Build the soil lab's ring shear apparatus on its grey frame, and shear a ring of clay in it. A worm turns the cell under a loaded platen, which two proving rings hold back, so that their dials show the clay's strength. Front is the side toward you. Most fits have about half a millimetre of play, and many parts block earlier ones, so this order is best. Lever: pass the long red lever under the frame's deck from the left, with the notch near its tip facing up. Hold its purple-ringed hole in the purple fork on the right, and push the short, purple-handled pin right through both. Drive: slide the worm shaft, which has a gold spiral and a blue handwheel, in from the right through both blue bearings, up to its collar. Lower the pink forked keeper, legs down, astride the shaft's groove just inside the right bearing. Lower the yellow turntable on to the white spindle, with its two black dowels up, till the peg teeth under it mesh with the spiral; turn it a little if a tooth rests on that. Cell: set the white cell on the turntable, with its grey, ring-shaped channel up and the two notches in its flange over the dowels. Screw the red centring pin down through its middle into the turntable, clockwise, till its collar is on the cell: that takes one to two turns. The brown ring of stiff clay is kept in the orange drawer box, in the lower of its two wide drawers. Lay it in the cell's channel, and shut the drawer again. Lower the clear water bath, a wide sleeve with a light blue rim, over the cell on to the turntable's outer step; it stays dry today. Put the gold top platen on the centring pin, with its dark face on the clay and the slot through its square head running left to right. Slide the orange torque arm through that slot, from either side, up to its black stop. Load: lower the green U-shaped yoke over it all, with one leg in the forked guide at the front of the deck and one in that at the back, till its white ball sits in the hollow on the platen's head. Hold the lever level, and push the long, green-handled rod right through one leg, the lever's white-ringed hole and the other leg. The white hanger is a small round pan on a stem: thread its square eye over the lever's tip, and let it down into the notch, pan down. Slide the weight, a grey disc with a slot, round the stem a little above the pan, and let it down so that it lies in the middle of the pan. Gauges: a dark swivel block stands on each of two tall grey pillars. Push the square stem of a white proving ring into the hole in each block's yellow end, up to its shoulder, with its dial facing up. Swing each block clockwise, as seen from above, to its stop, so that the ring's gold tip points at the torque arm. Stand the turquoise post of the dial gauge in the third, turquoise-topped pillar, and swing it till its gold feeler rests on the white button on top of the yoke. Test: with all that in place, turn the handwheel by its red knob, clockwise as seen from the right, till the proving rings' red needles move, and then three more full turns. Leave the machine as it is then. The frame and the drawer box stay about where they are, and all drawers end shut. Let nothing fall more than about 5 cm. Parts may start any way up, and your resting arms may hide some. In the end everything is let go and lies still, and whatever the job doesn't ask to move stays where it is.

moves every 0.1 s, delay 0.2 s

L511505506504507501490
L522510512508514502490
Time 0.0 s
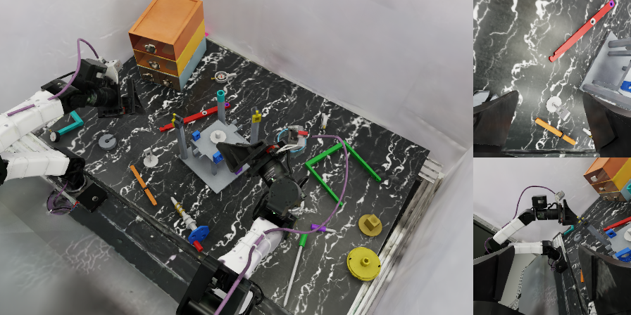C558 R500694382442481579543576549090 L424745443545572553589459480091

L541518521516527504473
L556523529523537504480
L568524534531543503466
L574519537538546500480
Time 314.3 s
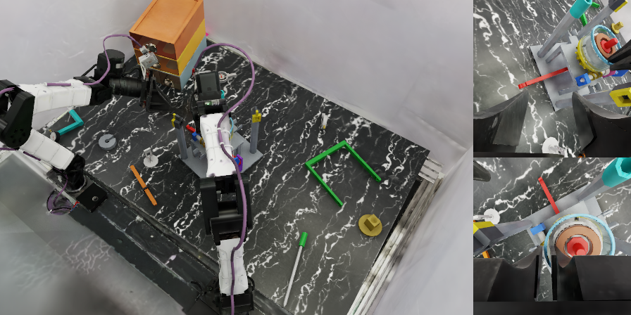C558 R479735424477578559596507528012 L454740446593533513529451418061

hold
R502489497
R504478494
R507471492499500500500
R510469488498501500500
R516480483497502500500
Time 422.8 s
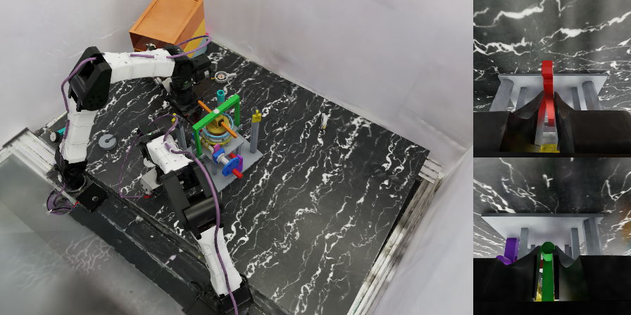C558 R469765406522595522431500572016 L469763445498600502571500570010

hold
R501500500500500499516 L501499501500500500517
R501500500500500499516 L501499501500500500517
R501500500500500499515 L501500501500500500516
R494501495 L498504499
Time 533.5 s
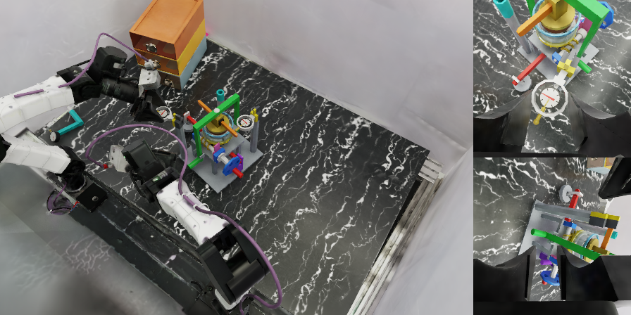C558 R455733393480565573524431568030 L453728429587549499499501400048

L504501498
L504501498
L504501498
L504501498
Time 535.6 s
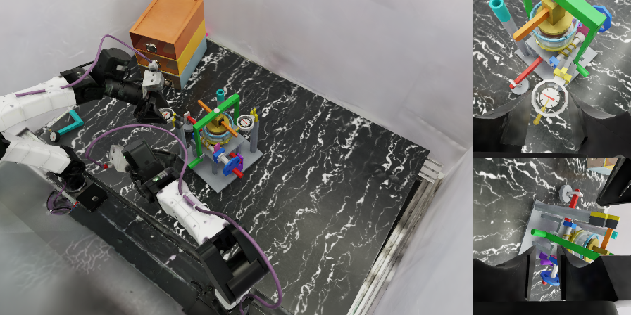C558 R455733393480565573524431568030 L455728427587549499499500400048

hold
L499501503
L498501502
L498501502
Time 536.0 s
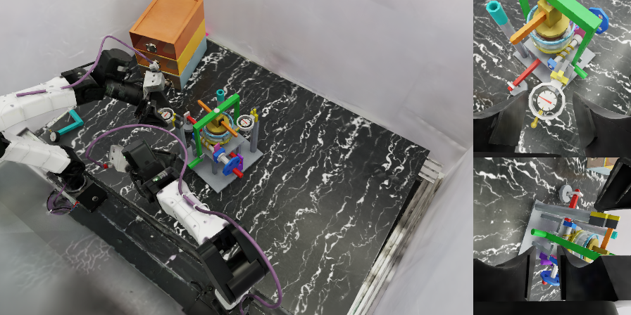C558 R455733393480565573524431568030 L456728426587548498498500400062

L493490502
L488480502
L484474497499500502486
L481468493499501502486
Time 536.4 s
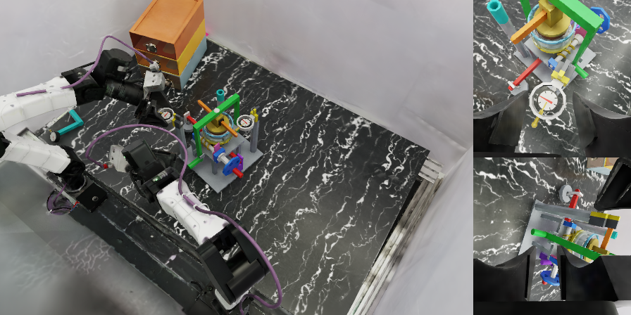C558 R455733393480565573524431568030 L456728427587549499499499400062

L479475484500503503460
L478486477501505504467
L477501474501506506460
L477511474501507508480
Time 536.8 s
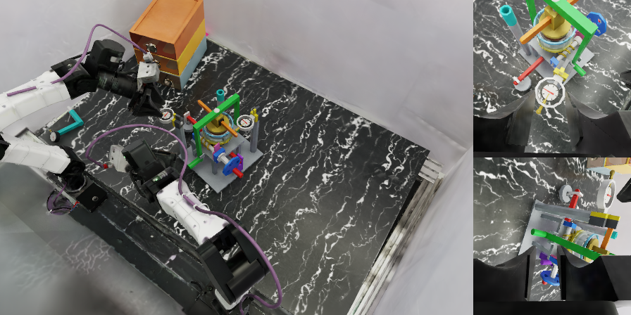C558 R455733393480565573524431568030 L452721427587550501501499400031

L483518480501507508490
L489524485500506508500
L495527493500504506500
L501524498501503504500
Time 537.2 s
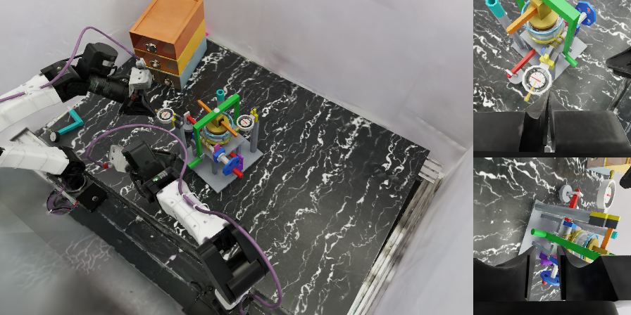C558 R455733393480565573524431568030 L448721421585553498498500400000

L505516504501503502500
L509507509503503501500
L508501514503503499500
L506497518503503499500
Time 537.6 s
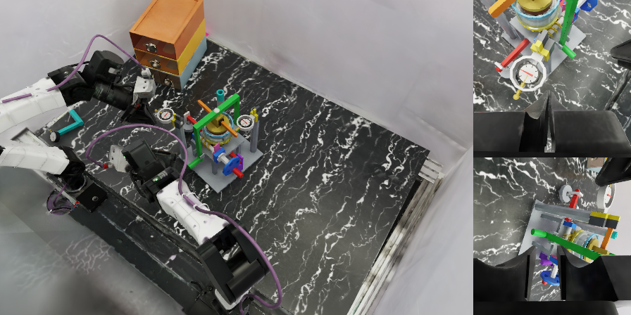C558 R455733393480565573524431568030 L447729421581558495496497400000

L507492521504503497500
L509489523504503496500
L513487520504504496500
L515487518504505496500
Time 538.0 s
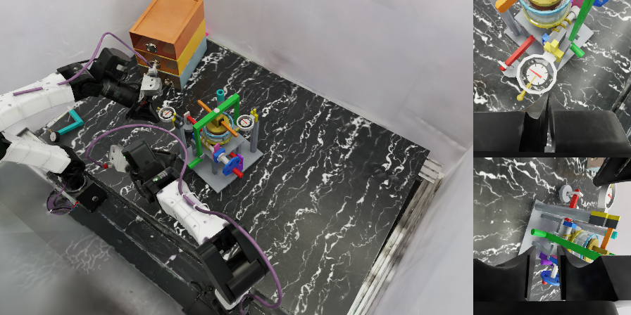C558 R455733393480565573524431568030 L448732426580560496497496400000

L518487517504505495500
L519487517503504495500
L520487516503504495500
L522486515503504495500
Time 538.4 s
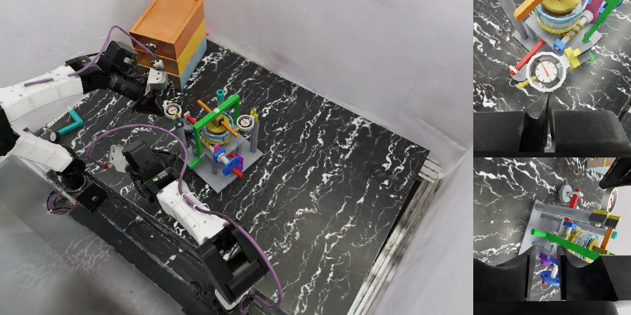C558 R455733393480565573524431568030 L452732431579561496497497400000

L523486512503504495500
L524487509503504495500
L525487505503504495500
L525487503502503496500
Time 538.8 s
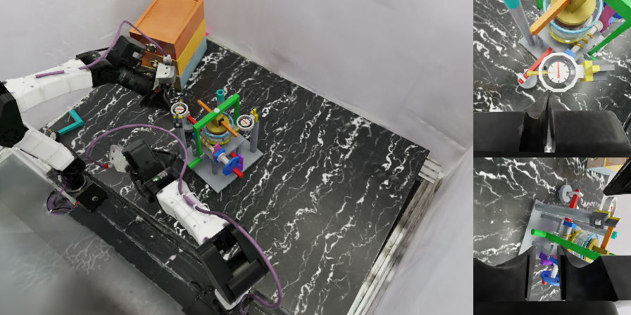C558 R455733393480565573524431568030 L457732436580560496497497400000

L521488501502503496500
L517488501502501497500
L515489500502501497500
L514490500
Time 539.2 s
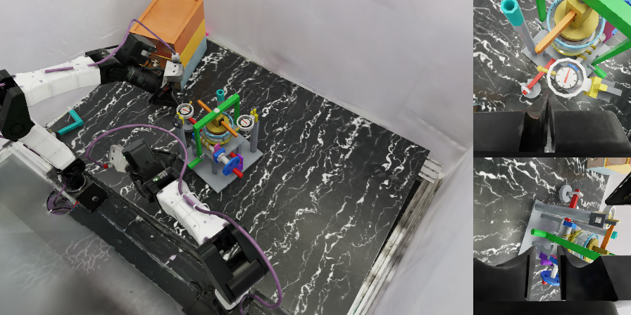C558 R455733393480565573524431568030 L463731437580559495494499400000

L515490499
L514490499
L513490498
L511490497
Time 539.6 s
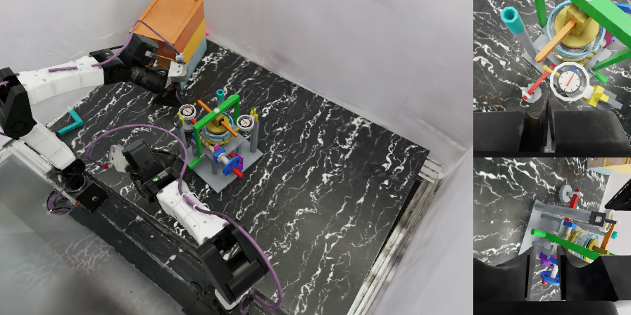C558 R455733393480565573524431568030 L466731437581559495494499400000

L509490496
L507490497
L505490498
L504491499
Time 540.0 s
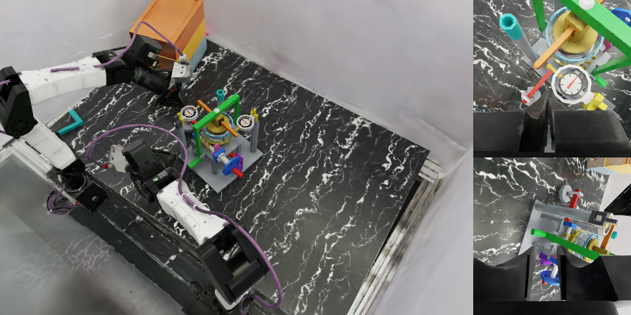C558 R455733393480565573524431568030 L468731436581559495494500400000

L504491499
L504491499
L504491499
L504491499
L503493499
L501497499
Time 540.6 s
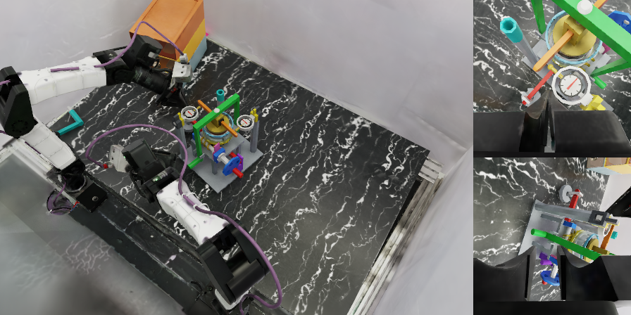C558 R455733393480565573524431568030 L469730436581558495494500400000

hold
hold
hold
hold
